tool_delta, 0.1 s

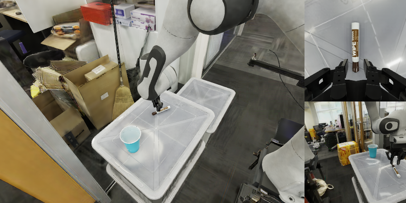R -9 664 638, 8 100 4, 46 -1 -89, 32. Camera 722, -4 70 72, 100 5 0

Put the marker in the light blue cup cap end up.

R488498499500519500499
